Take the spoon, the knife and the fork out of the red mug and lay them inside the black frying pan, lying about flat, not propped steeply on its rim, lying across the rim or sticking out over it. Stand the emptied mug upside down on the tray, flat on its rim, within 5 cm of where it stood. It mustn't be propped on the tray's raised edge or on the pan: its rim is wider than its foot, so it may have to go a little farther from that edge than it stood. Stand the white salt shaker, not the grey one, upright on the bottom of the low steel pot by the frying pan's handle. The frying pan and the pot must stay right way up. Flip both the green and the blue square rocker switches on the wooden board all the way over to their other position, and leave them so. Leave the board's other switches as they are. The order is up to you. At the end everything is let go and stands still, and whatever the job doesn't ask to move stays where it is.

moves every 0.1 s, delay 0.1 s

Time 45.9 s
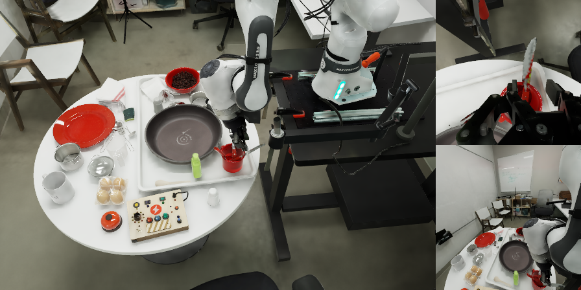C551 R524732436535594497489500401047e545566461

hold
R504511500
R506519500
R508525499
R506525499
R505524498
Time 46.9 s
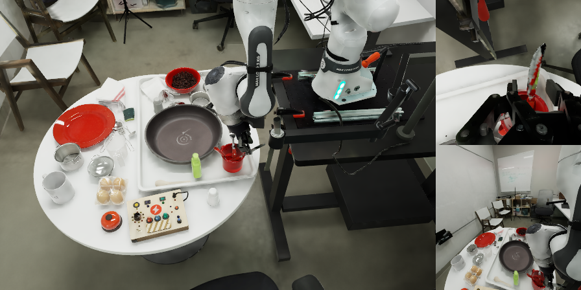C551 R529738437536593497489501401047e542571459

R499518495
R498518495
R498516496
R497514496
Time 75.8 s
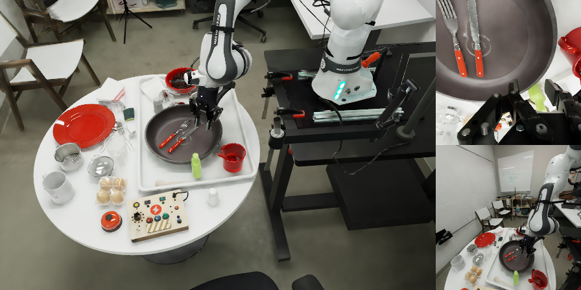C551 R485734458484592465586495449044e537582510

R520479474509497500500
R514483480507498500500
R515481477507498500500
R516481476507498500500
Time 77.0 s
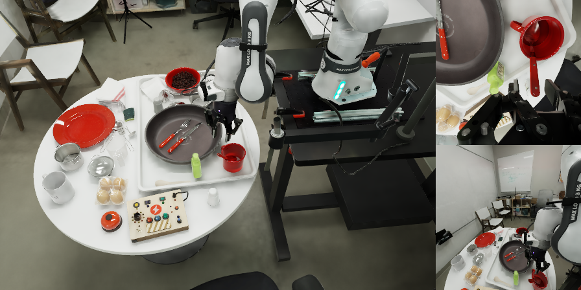C551 R502723435490598480589500455044e544564474

R500505492
R498510495
R497513495
R497515494
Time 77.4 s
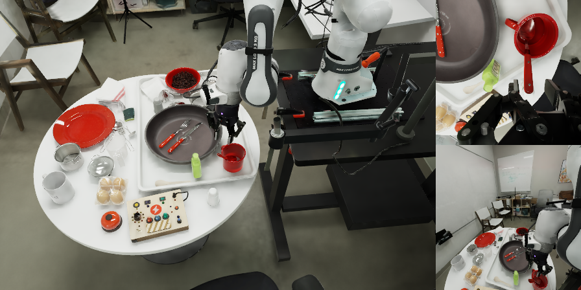C551 R503723433491598482590500456044e546563469

R496516492
R494517490
R492517489
R491514490
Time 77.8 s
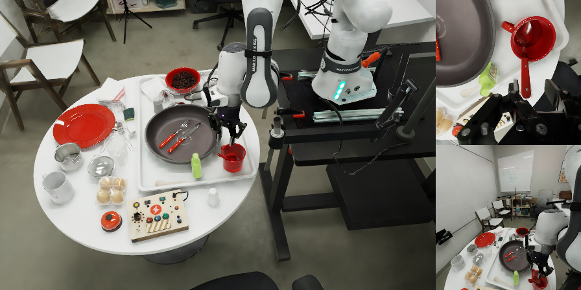C551 R505725432492598482589499455044e544565469

R490512491
R490509493
R490508493
R490507494
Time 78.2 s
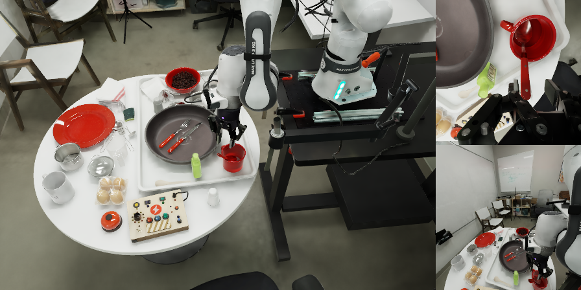C551 R505726432493598482589499455044e543566469

R491507493
R492507494
R495506496
R497504498
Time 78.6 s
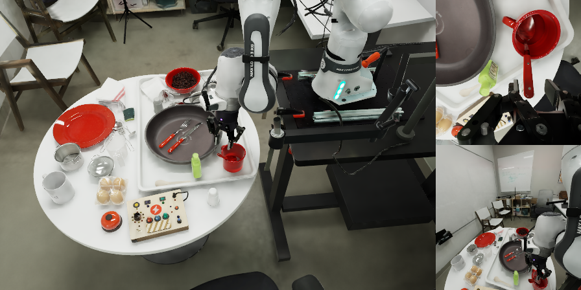C551 R503727430491598482589500455044e542567468

hold
hold
R500498501
R501498501
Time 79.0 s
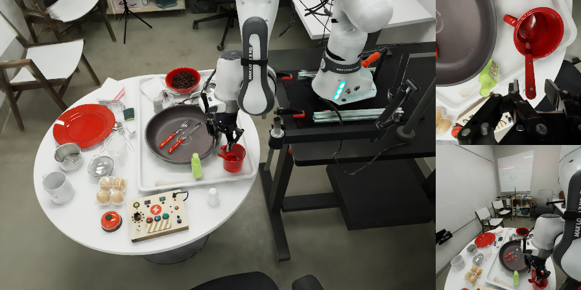C551 R502729430491598482589500455044e541569468

R501498501
R501498501
R501498501
R501498501
R501498501
R501498501
R502502500501505502500
R502506499502510503500
R504513496502517505500
R507520493503521506500
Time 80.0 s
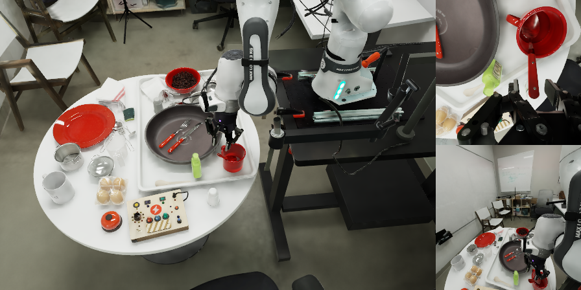C551 R501728431488598483587503452044e540570467

R507524492502518504500
R506525493501512502500
R501523494500508501500
R496519495500506500500
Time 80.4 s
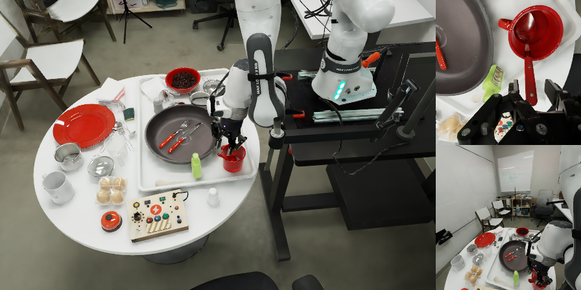C551 R504733429481597488580508441044e537575463

R494517495500506500500e491518492
R495516495500505500500
R495516496500505501500
R497516497500504501500
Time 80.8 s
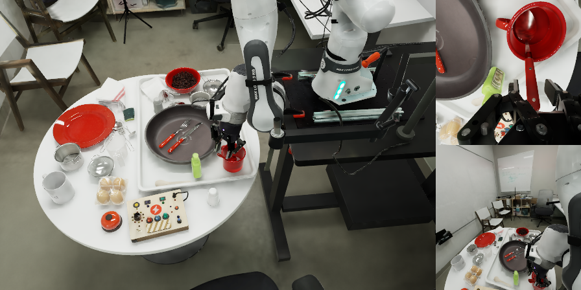C551 R503736429481597488578508438044e535579462

R498514497500503500500
R499511497e497509491
R498508497e499507492
R499506497
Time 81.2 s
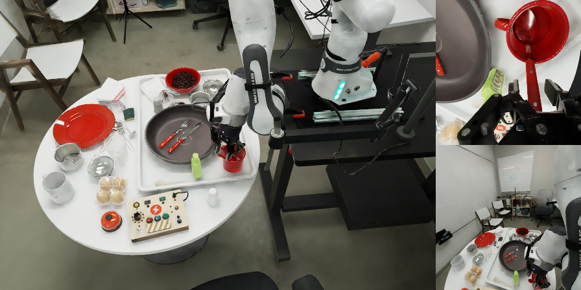C551 R502738429480597488577508437044e534581462

R500506497
R500505497
R500505498
R500505498
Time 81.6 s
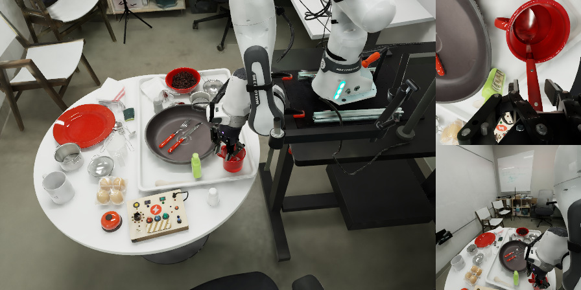C551 R502739428480597488577509436044e534581461

R500504499
R500502499
hold
hold
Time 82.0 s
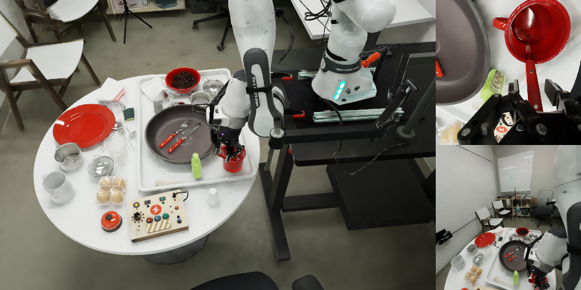C551 R502740428480597489576508436044e533582460

hold
hold
R501499500500500500460
R501499500500500500460
R500499500500500500460
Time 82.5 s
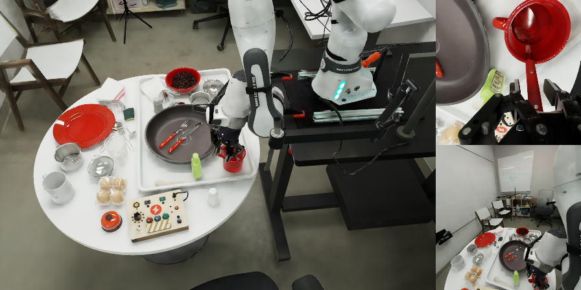C551 R502740428480597489576508436036e533583460

R500499500500500500470
R500499500500500500480
R500499500500500500484
R500499500500500500484
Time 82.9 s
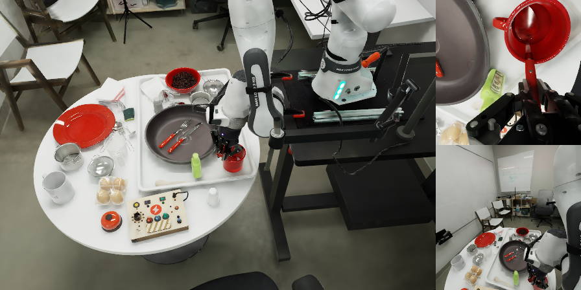C551 R502740428480597489576508436017e534582460

R500499500500500500484
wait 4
R501483497503500499490
R502467494505500497490
R501452491508500496490
R500452488506499498490
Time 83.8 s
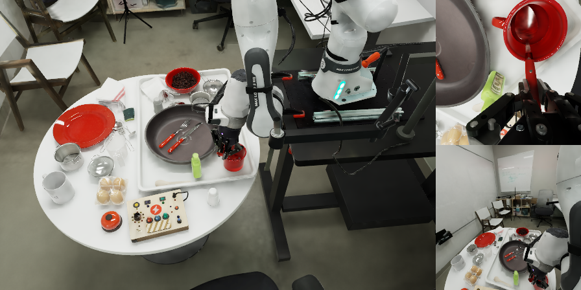C551 R502738428483598492576508435017e538579455

R501450487505498498490
R503459491504499498490
R505454501505500497490
R506446504505501497490
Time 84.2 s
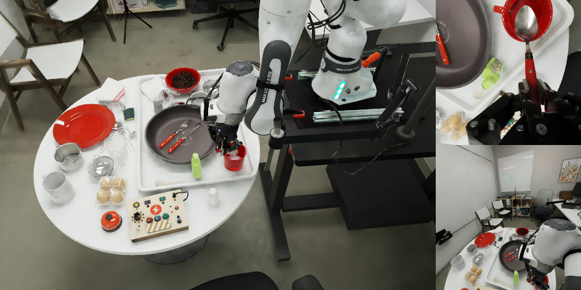C551 R501724422485599496577509437017e558566441

R499454514507500493490
R491466522509499488490
R484493531510499485490
R475514537511498484490
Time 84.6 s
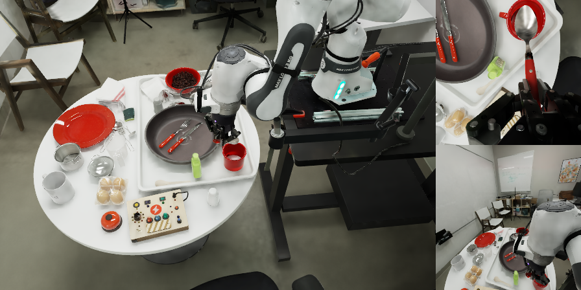C551 R500712423493600502579507439017e572559437

R470529534511498486490
R466540532512497486490
R465546530513496486490
R464549529513495485490
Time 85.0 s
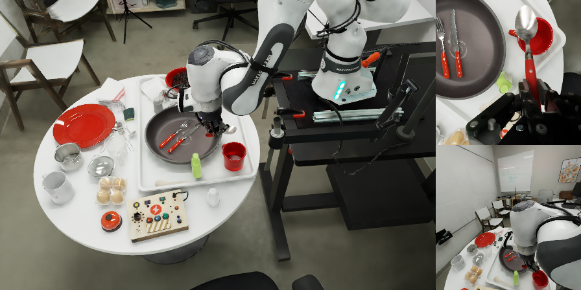C551 R495715432508599511579500439017e567564435

R464550528512494485490
R464551527511494484490
R464551526510494484490
R465552526510494484490
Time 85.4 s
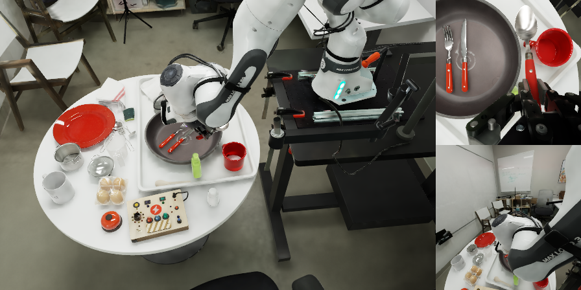C551 R487724439522595523581495441017e556578430

R465553526509494483490
R466554526509494483490
R473545519506495487490
R474546518506496488490
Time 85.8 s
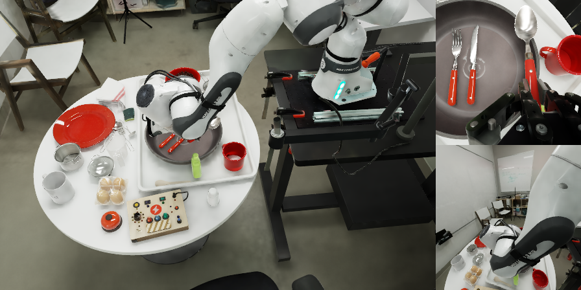C551 R478734446535588533582489443017e545595430

R476548518506496487490
R475549518506496487490
R478545516504497489490
R483546514503497492490
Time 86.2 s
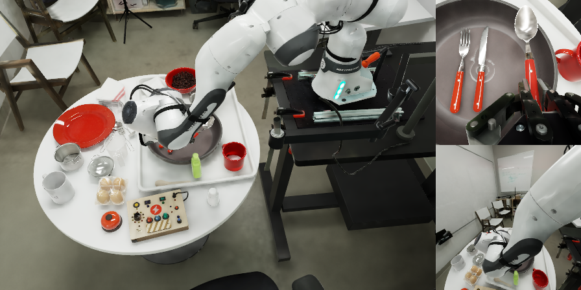C551 R473743450543581540582484445017e537612433

R488544510502498494490
R491541507501498495490
R493537505501499496490
R494530505
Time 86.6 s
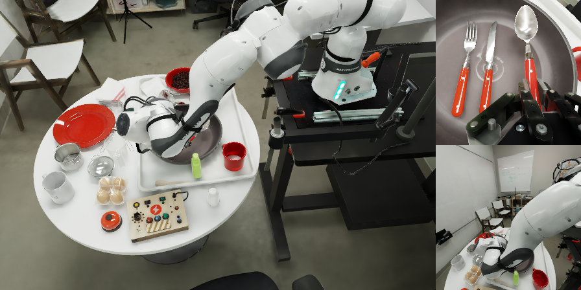C551 R470751453546577544582481446017e533626438

R496527505e491533525
R497525504e492527524
R499524503
R499523504
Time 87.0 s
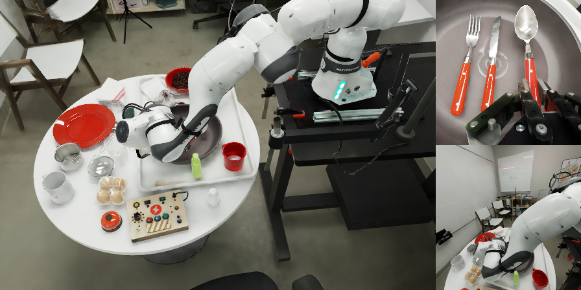C551 R468755453547576545583481447017e532632442

R500521504
R501521504
R502522504
R502520504
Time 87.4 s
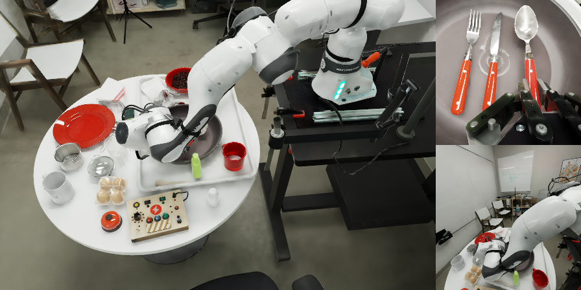C551 R468757453547576545582481447017e531635444

R502518504
R502516504499502499520
R502514504499502499520
R503514504498502499520
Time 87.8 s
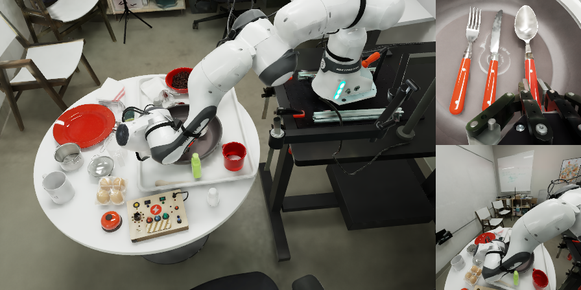C551 R468759453547576545582481447021e531637445

R503514505498501499511
R502513505
R501510503
R499506501
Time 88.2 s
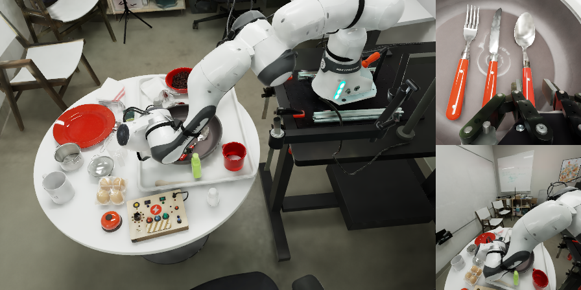C551 R469761454548576544581479446037e531639446

R499502498
R499499497
R499498498
hold
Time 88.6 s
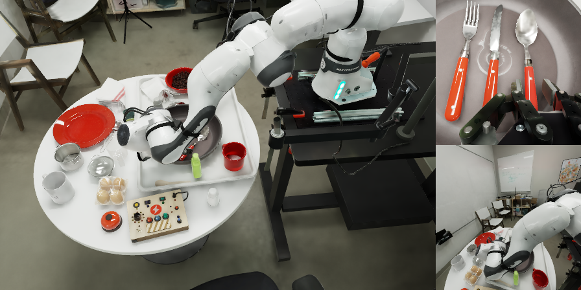C551 R468762454548576543581479446037e531640447

hold
hold
hold
hold
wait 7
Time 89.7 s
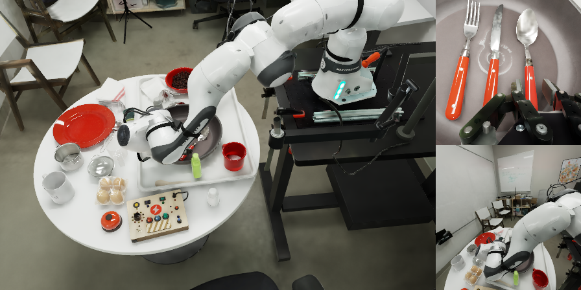C551 R468762454548576544582480446037e531640447

hold
hold
hold
hold
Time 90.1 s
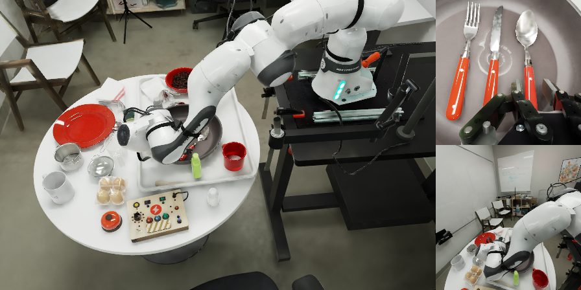C551 R468762454548576544582480446037e531640447

hold
hold
R500483499
R500465498
R503443491
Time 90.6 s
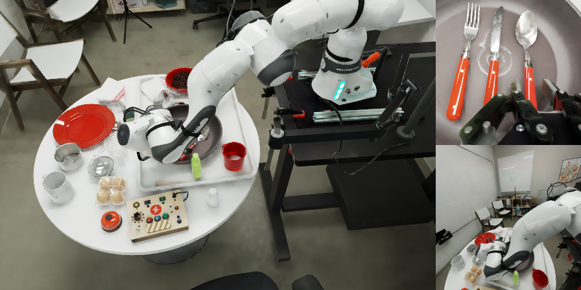C551 R468761454548576544582480446037e531637446

R507427483500499500500
R513420473500498501500
R518420468501497501500
R524431458502496501506
